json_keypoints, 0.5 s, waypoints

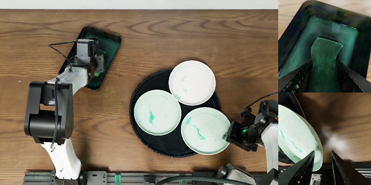R 147 -293 53, 1 20 -98, -40 -90 -19, 41. L 477 231 33, 60 2 -80, 1 -100 -1, 53. Camera 27 29 905, 33 1 -94, 1 -100 -1
{"right": {"points": [145.9, -316.8, 170.3, 159.7, -266.0, 58.3, 135.3, -320.4, 47.0]}, "left": {"points": [404.8, 228.2, 129.5, 477.1, 193.9, 32.9, 476.1, 267.1, 33.9]}}

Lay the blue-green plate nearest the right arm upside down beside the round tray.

{"right": {"points": [145.8, -317.0, 170.2, 159.5, -266.4, 58.2, 135.2, -320.3, 47.0]}, "left": {"points": [398.1, 160.7, 193.5, 469.4, 107.0, 106.3, 484.4, 174.2, 104.4]}}
